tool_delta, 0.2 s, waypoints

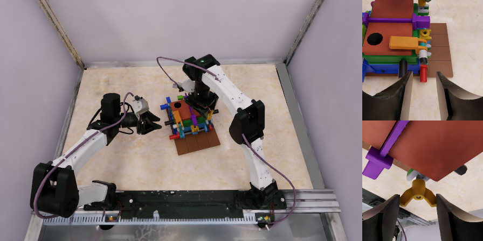R 86 797 491, 0 100 -5, 61 4 79, 49. L -116 766 428, 94 25 23, 25 -6 -97, 32. Camera 945, -3 87 49, 100 3 0

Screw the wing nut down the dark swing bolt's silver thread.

R497503502499500545458 L500501500499499499501
